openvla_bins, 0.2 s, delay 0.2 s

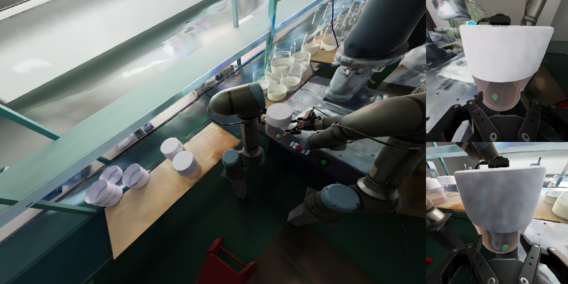R 541 -115 961, -57 -5 82, 57 -74 35, 88. L 429 -169 1035, 81 59 -8, -57 74 -35, 88. Camera 966, -25 -57 -79

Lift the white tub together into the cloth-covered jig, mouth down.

165 129 115 132 134 138 255 170 124 116 130 136 137 254
